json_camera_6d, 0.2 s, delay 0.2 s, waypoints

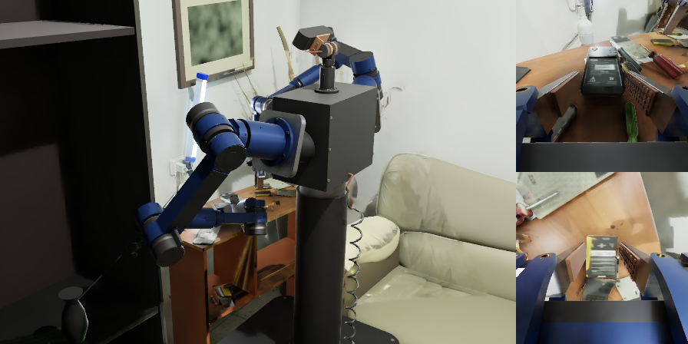R 4 50 2201, 0 94 34, -21 -33 92, 45. L -103 145 1959, -29 15 95, 94 -12 31, 58. Camera 844, 0 -94 -34
{"right": {"position": [0.004, 0.050, 2.201], "rotation": [-0.978, 0.074, -0.197, -0.211, -0.331, 0.920], "gripper": 0.045}, "left": {"position": [-0.103, 0.145, 1.959], "rotation": [-0.162, -0.981, 0.111, 0.944, -0.121, 0.307], "gripper": 0.058}}

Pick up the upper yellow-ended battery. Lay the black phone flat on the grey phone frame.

{"right": {"position": [-0.037, 0.044, 2.159], "rotation": [-0.993, -0.038, 0.111, 0.117, -0.337, 0.934], "gripper": 0.000}, "left": {"position": [-0.145, 0.171, 1.879], "rotation": [-0.040, -0.990, 0.136, 0.997, -0.030, 0.076], "gripper": 0.017}}
